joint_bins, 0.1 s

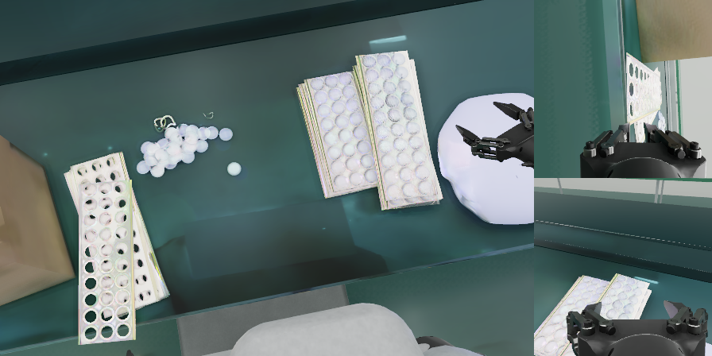R joints 41 -33 -69 115 66 -34 -32, 416 -468 251, 77 28 -57, 35 -94 1, 89. L joints 148 -71 -34 -116 -106 -9 43, 108 288 36, 95 3 -30, 31 -5 95, 22. Camera 116 -1 1208, 26 -5 -96, -19 -98 0

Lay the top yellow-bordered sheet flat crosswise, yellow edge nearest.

128 128 128 128 128 128 128 255 128 128 128 128 128 128 128 62
